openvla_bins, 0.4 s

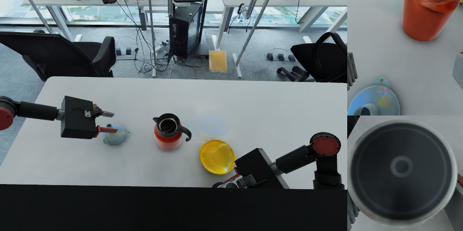R 192 250 552, -61 61 51, -31 -78 55, 47. L -234 26 624, 71 17 69, 37 74 -57, 70. Base. Head 0 60. Camera 734, 1 -52 -86

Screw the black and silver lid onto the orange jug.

110 118 104 64 110 189 8 158 120 103 123 151 113 255 128 128 128 128 128
